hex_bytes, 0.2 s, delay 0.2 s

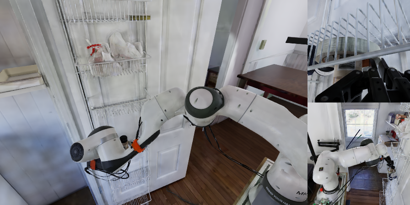R -219 664 612, 19 68 71, -97 1 24, 11. Camera 647, 0 52 85, 100 0 0

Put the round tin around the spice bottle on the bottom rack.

80080080080F804802FFE
